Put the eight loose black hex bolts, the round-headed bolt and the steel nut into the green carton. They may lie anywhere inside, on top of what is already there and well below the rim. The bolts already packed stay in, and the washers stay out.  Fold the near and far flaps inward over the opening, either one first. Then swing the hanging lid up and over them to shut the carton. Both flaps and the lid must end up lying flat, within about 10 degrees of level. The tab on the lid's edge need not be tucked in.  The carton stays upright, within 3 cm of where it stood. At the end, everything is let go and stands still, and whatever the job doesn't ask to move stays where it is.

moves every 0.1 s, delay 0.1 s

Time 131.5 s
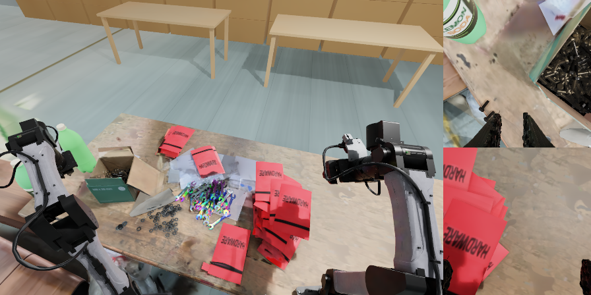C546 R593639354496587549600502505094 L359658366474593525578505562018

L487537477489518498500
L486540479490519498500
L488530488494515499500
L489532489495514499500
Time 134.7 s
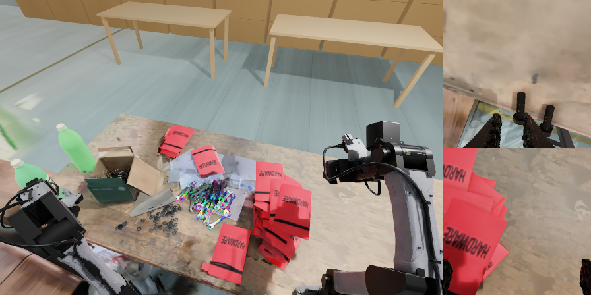C546 R593639354496587549600502505094 L353710344496600502600504504018

L502506499
hold
hold
hold
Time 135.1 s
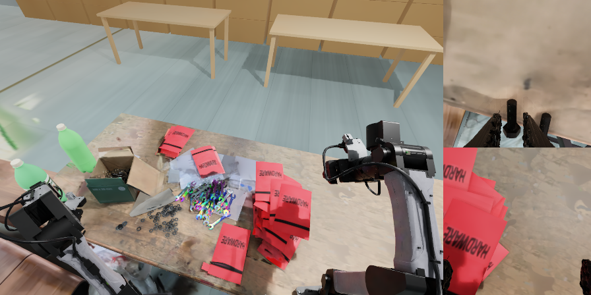C546 R593639354496587549600502505094 L354714343498600501600502503018

hold
L500502498499500499500
L499505498
L499508497
L499509497498499498500
L500511497
L500512498498499498500
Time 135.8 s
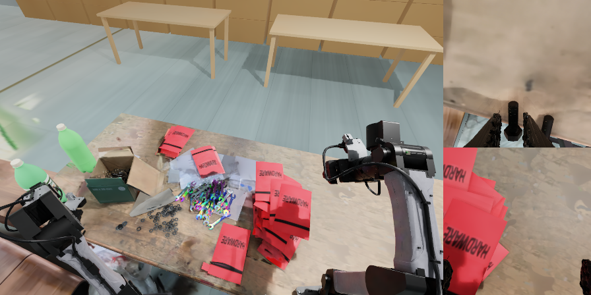C546 R593639354496587549600502505094 L354715343499600500600501503018

L500508499
L499505499
L500504499
L500503499
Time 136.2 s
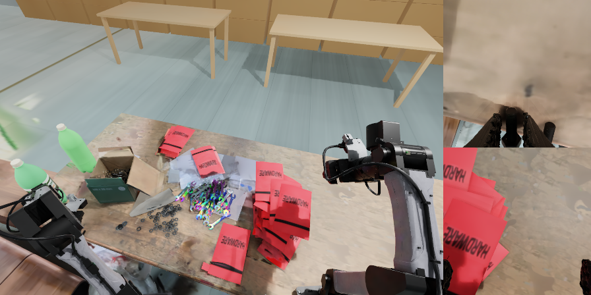C546 R593639354496587549600502505094 L354717343500600500600500503019

L500503499
L500503498
L500503498
L500502499
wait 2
L500502499
L500504499499500499500
L500504499499500499487
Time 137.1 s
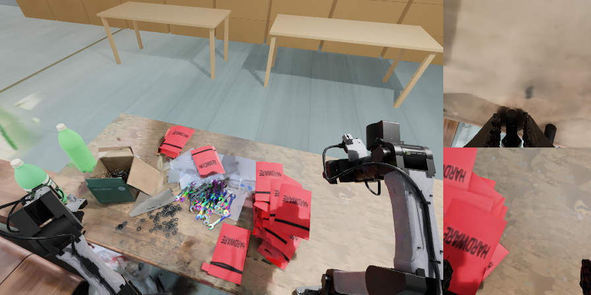C546 R593639354496587549600502505094 L354717343500600499600500503019

L500504499499500499487
L501504499499500499494
L501504499
L501504499
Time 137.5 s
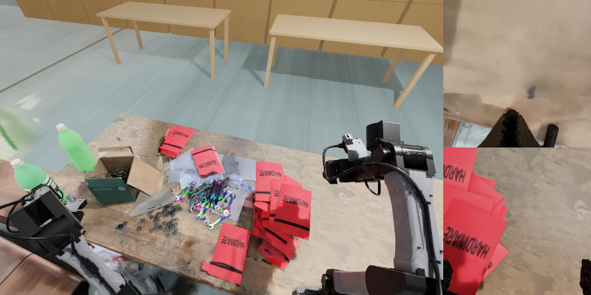C546 R593639354496587549600502505094 L354717343500600500600500503007

L501504499
L501496499500500500493
L501489499501500502493
L501476499503500505494
L500463499505500507494
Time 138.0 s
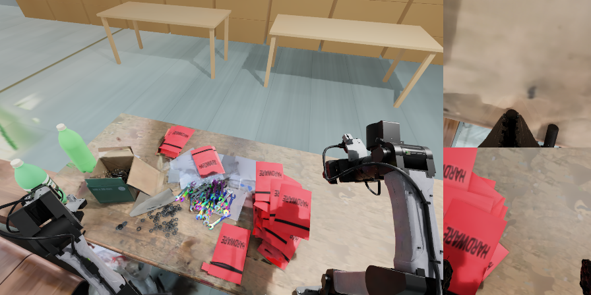C546 R593639354496587549600502505094 L354717343500600500600500503006

L496454500506496508494
L490445502508493509494
L488433509509488509494
L487423517510484510494
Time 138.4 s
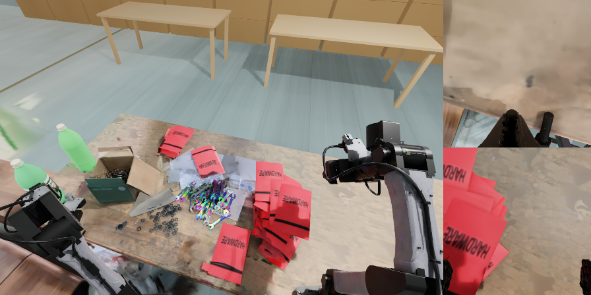C546 R593639354496587549600502505094 L353713342498600501600502506006

L491412526512481511494
L499427520510485509494
L506424522511485508494
L512421527512483508494
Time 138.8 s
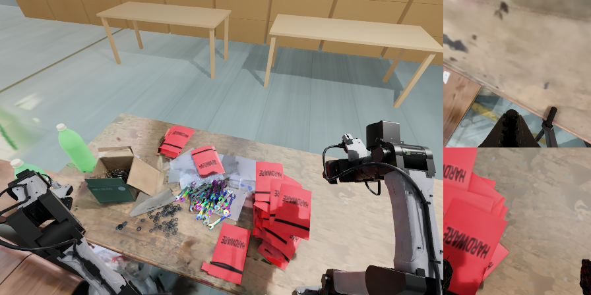C546 R593639354496587549600502505094 L348698349490599507598508521006

L510430522511486508494
L511424526513484509494
L517423527515481508494
L513431522513484508494
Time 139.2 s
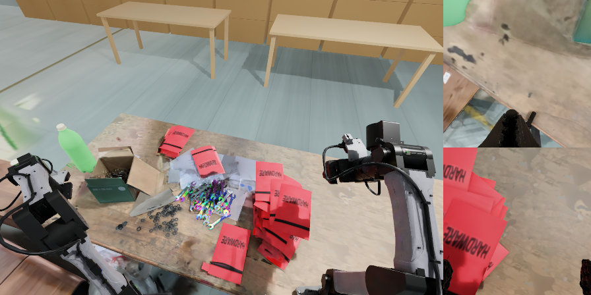C546 R593639354496587549600502505094 L350685357485598513594509534006

L516429526515483508494
L519432528516480507494
L521427536520477507494
L522440540520476505494
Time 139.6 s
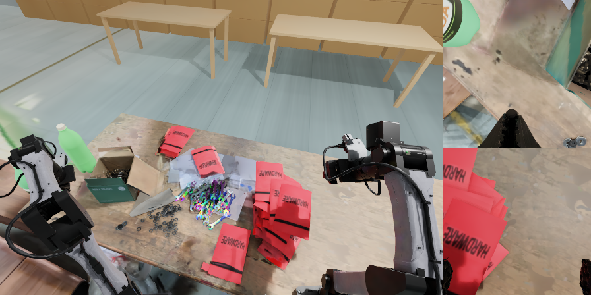C546 R593639354496587549600502505094 L355671368480595523587507548006

L521455538517475502494
L513471526513478501494
L510486527510478499494
L510495529510478498494
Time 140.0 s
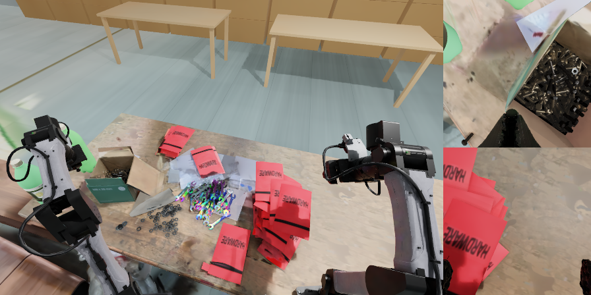C546 R593639354496587549600502505094 L363661380476591533578498563006

L508493529510480500494
L509497530510480500494
L505498532511480501494
L503498534512479501494
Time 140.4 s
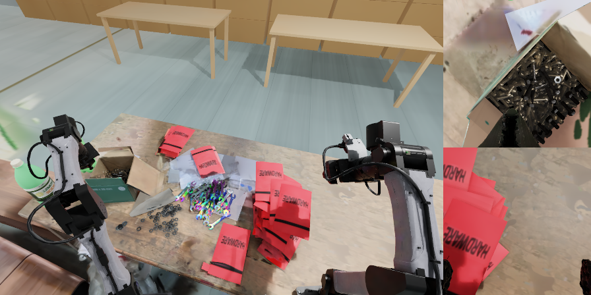C546 R593639354496587549600502505094 L368668388478593530566492575006

L503504534511480501494
L504507533510480501494
L504510532509480501494
L500499525509484503494
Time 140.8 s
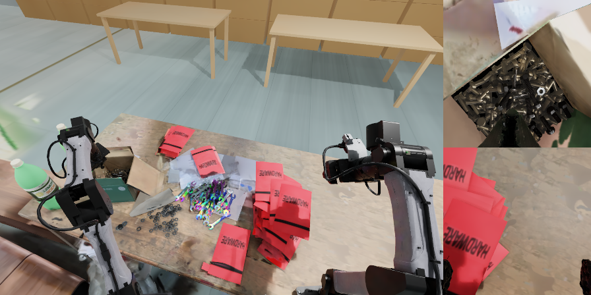C546 R593639354496587549600502505094 L372678396479594527552487584006

L500501522508485503494
L501503519508484503494
L503508520507483503494
L505516515504484502494
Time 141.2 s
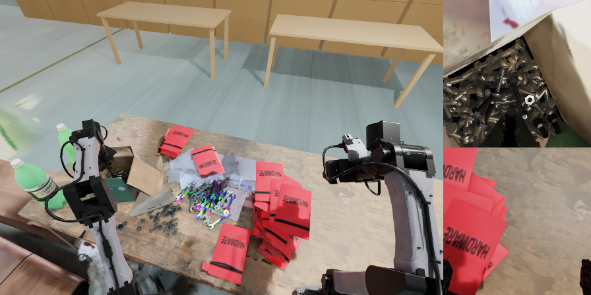C546 R593639354496587549600502505094 L375685400479594526540484590006

L506520511501486501494
L504516506500488502494
L501509505501489503494
L499499504503491505494
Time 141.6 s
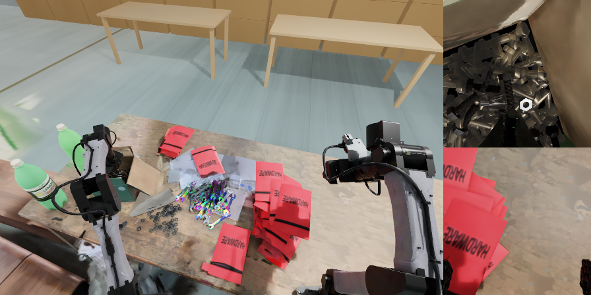C546 R593639354496587549600502505094 L379695402481596520530486594006

L498496503502493505494
L498495502502494505494
L498493501502495505494
L498495500501496505494
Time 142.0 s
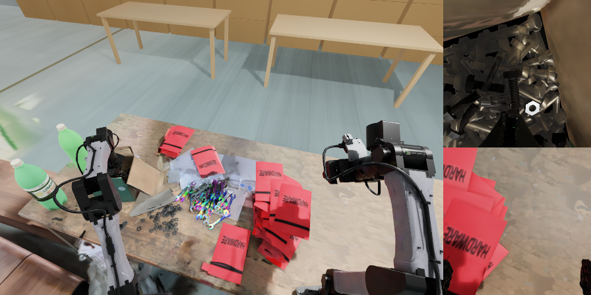C546 R593639354496587549600502505094 L380699401482597518524487596006

L499495499500496505494
L498493501501496505494
L499494500500496505494
L499494500500497505494
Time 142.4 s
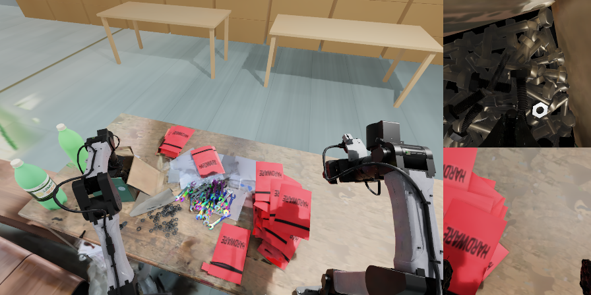C546 R593639354496587549600502505094 L380700400482597516522488597006

L499494500500498505494
L498492500501498506494
L498492500501498506494
L498491501501498506494
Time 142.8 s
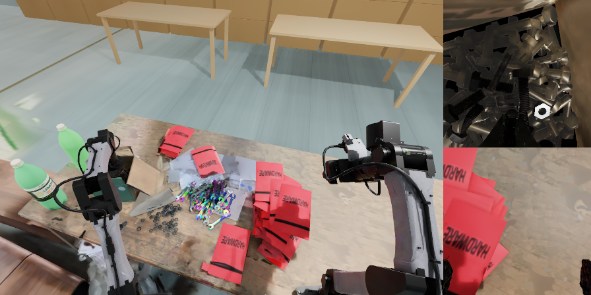C546 R593639354496587549600502505094 L380701400482597515521489597006

L498491501501498506494
L498491501501498505494
L498491501501499505494
L498491501502499503494
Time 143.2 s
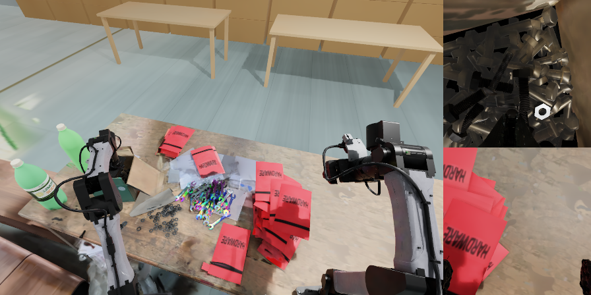C546 R593639354496587549600502505094 L380701400480597514521490597006

L498492501
L498492501
L498492501
L499492501
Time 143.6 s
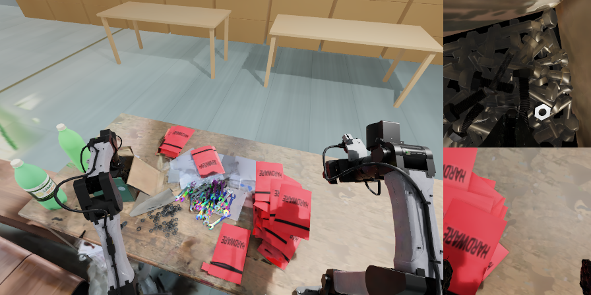C546 R593639354496587549600502505094 L380701400478596514520490597006

L499492501501500501528
L499492501501500501528
L499493501501500501520
L499493501
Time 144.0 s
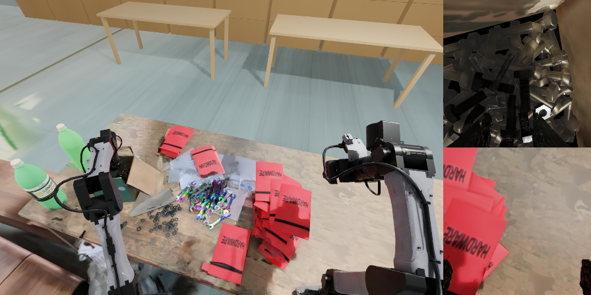C546 R593639354496587549600502505094 L380701400477596514520490597032

L500493501
L500493501
L500493501
L500493502
L499493502
L500494501
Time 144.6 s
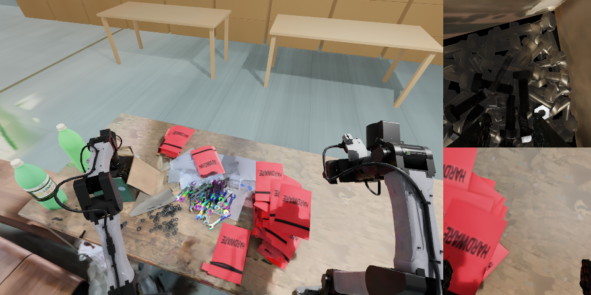C546 R593639354496587549600502505094 L380700400477596515520490597032

L500497500
hold
L501502499
L501502499
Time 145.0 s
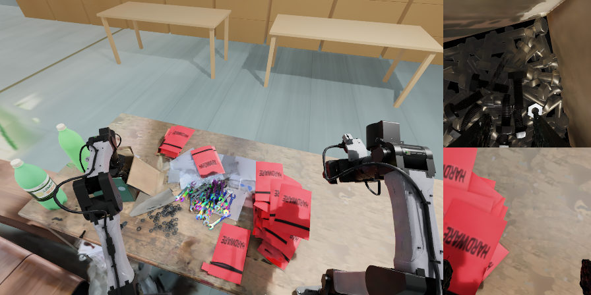C546 R593639354496587549600502505094 L379699400477596516520489597032

L501503499
L501502499
L501502499
L501502499
L500502499
L500502500
L499489502502504501500
L498475505504507503500
L496456504505512506500
L493438502507516508500
L490428492506520510500
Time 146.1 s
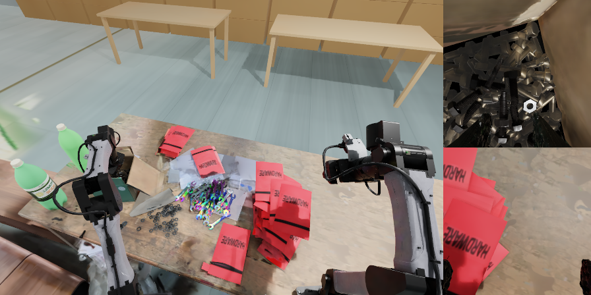C546 R593639354496587549600502505094 L379693401475595520525487596032

L487427482503523511500
L483436470499524510500
L478445461496524510500
L479463457493523508500
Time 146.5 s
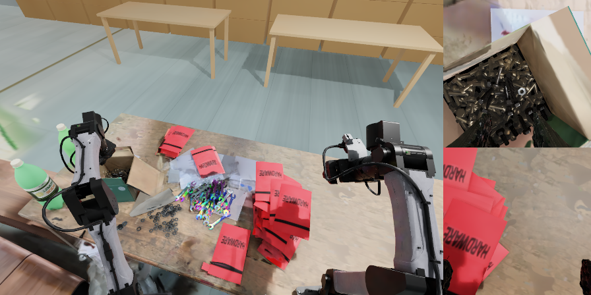C546 R593639354496587549600502505094 L376670397470590530544485588032

L483474459492523506500
L489485464492522504500
L490496464490521502500
L489503462490521500500
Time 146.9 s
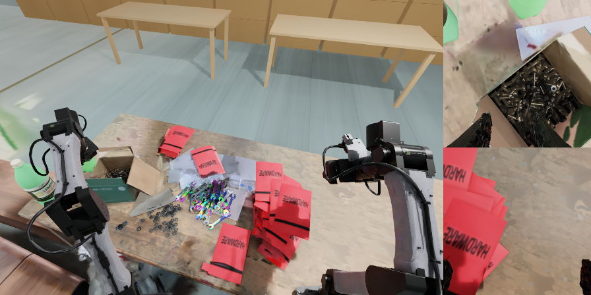C546 R593639354496587549600502505094 L368657384466589531559495581032

L489504464490520500500
L489508463491520499500
L490511464491521499500
L492515467491521498500
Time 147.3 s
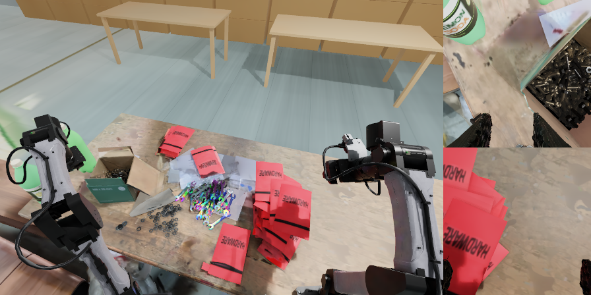C546 R593639354496587549600502505094 L363657370468591525569505572032

L491520470492521498500
L491526472492521497500
L491528474493521497500
L490530479495521497500
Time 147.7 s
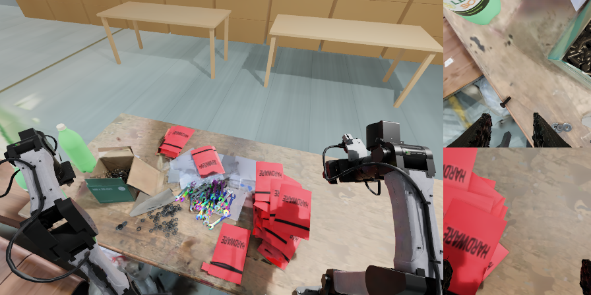C546 R593639354496587549600502505094 L359662357473595517579512560032

L490533482496521497500
L491536484497521496500
L493526493500517497500
L494528495500517497500
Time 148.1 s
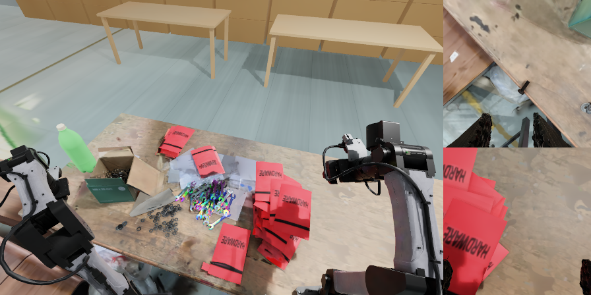C546 R593639354496587549600502505094 L357672347479597510588514546032

L496532496500518497500
L497541491499519495500
L497532494500515496500
L498532497501516496500
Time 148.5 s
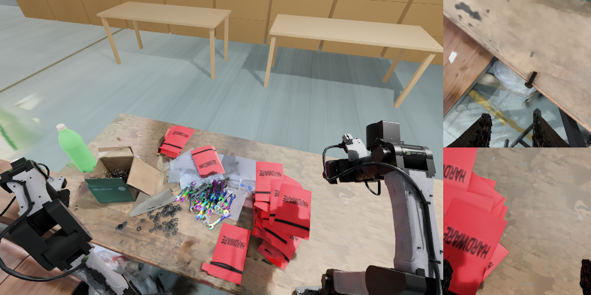C546 R593639354496587549600502505094 L356681342483598506594514533032

L500537500501518495500
L503545498500519494500
L506550499499520493500
L508554502499521493500
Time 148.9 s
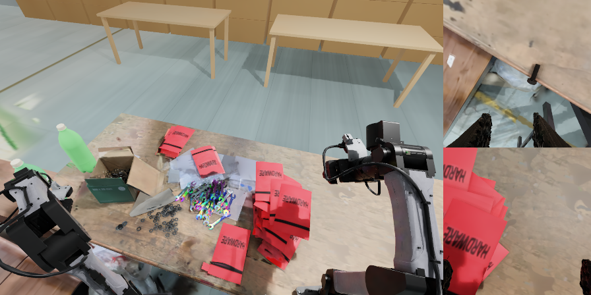C546 R593639354496587549600502505094 L356690339487599504597512519032

L508549505499518493500
L510550507499517492500
L511549509499516492500
L512543508500513492500
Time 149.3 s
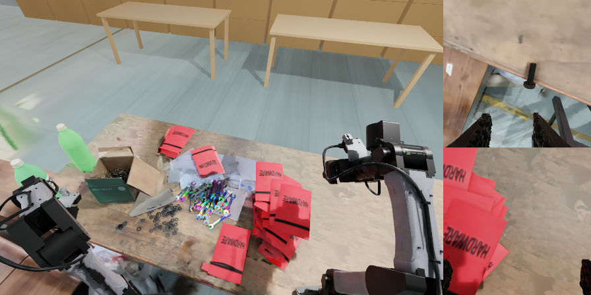C546 R593639354496587549600502505094 L358699338489599502599511504032

L511542508500510491500
L508539507500507491500
L508540506499505491500
L509539505499504491500
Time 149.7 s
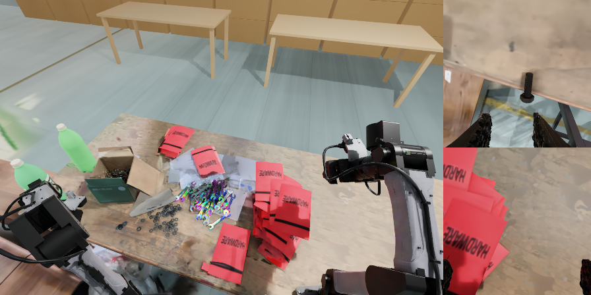C546 R593639354496587549600502505094 L358705339490600501600510497032

L510535504500504491500
L510532503500504491500
L511532503500503491500
L512533502499503491500
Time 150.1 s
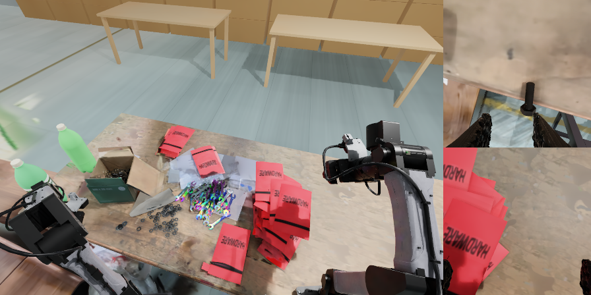C546 R593639354496587549600502505094 L358709339492600500600508496032

L512534502499503491500
L512531502500503491500
L512528502500503491500
L512525502500503492500
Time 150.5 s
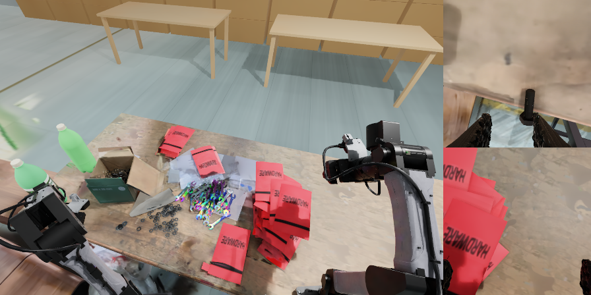C546 R593639354496587549600502505094 L358711339493600499600507496032

L512525501500503492500
L512524501500503492500
L512524502500503492500
L512521501500502492500
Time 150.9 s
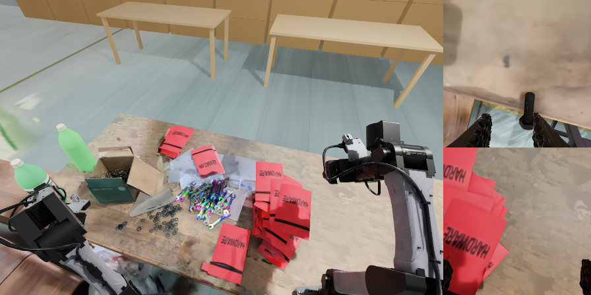C546 R593639354496587549600502505094 L358714339496600498600504495032

L508513501501502495500
L504504502502501498500
L503502502
L503502502
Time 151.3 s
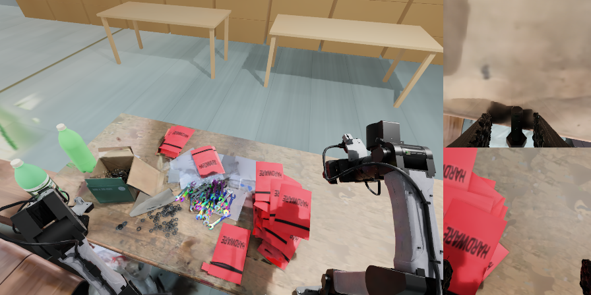C546 R593639354496587549600502505094 L360717339499600497600501493032

L503502502
L503502502
L503502502
L503502502
L503502502
L503502502
L503502502
L503502502
L503503502501499498485
L503505502501499498485
L501505501501499499480
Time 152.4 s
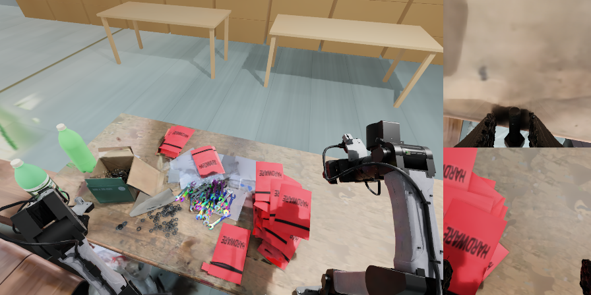C546 R593639354496587549600502505094 L360717339500600498600500493023

L501505500500499499488
L501505499499499499495
L502505498
L502505498
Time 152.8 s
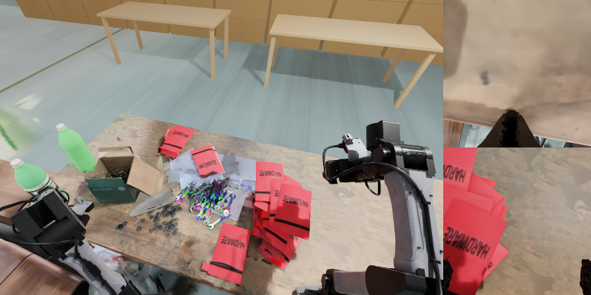C546 R593639354496587549600502505094 L360717340500600499600500493007

L502505498
L502497498500499500493
L501489498502499502493
L501476498504500505494
L501463498506500508494
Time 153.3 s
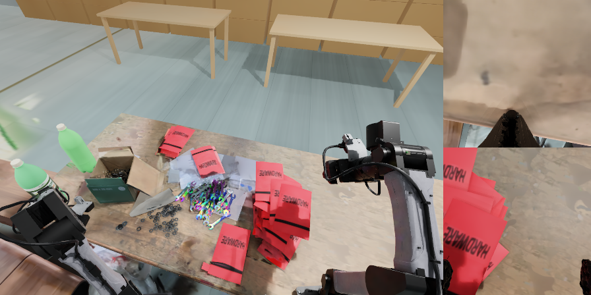C546 R593639354496587549600502505094 L360717340499600500600501493006

L499451498506495507494
L492438500507490508494
L490426502508485507494
L489417503508481507494
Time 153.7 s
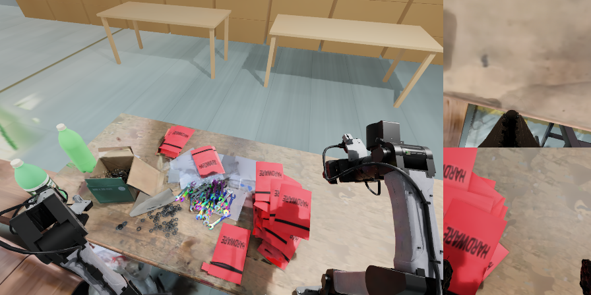C546 R593639354496587549600502505094 L361711339496600502600504496006

L493411508508478506494
L498429503506482505494
L504429504506481504494
L511429510506481503494
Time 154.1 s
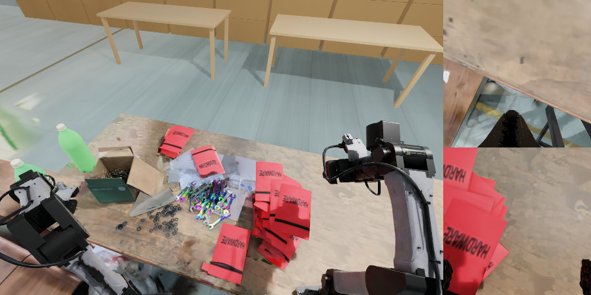C546 R593639354496587549600502505094 L357694343491599508599508512006

L512418521509479505494
L514417529511477506494
L518426529511475505494
L520439532512474503494
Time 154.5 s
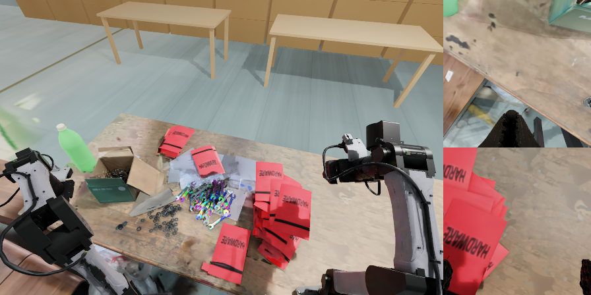C546 R593639354496587549600502505094 L359674354484598516595511528006

L519451535512473501494
L515466535511474500494
L511474534511474500494
L506478527511476501494
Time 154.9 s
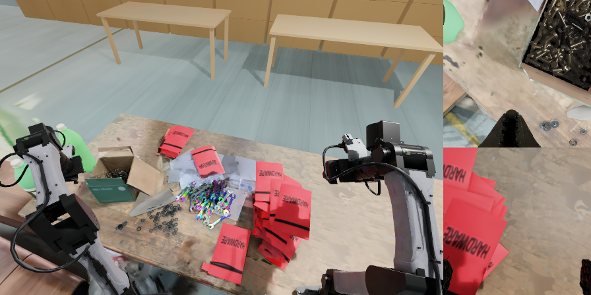C546 R593639354496587549600502505094 L367662369482595525589505546006

L502481528511477501494
L499484532512477502494
L497486534513478503494
L496493536512478502494
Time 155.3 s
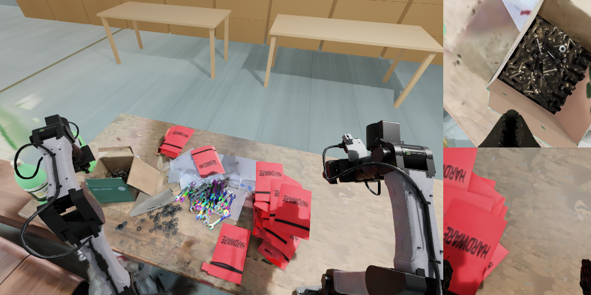C546 R593639354496587549600502505094 L372662380482594529580497560006

L492495538513478503494
L489497542515478503494
L488492529512483504494
L488494527512483504494
